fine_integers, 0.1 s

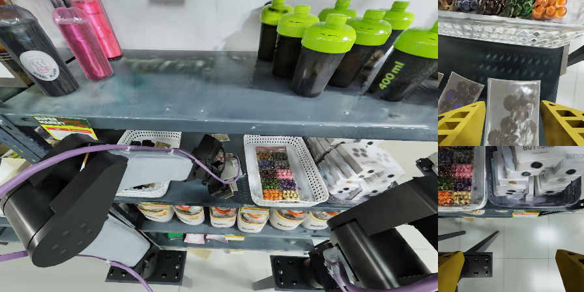R 110 -395 222, 46 0 -89, 2 -100 1, 93. L 250 4 44, 19 -55 -81, -97 -23 -7, 54. Camera -57 27 584, 67 2 -74, 4 -100 0
10965,-39500,22157,30457,419,7480,9300,24953,398,4352,21115,-17056,7454,5427

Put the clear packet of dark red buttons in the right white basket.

10970,-39481,22169,30462,413,7488,9300,27873,714,8147,22914,-14058,9455,4718
